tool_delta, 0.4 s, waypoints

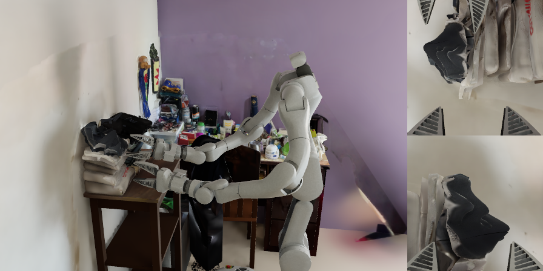R -344 663 1682, -94 -26 -23, 25 -97 7, 84. L -289 715 1504, -91 -8 40, -8 100 3, 70. Base. Camera 887, 0 34 94, 100 0 0

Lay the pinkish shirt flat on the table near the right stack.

R505505516493501501501 L500501500500499499499
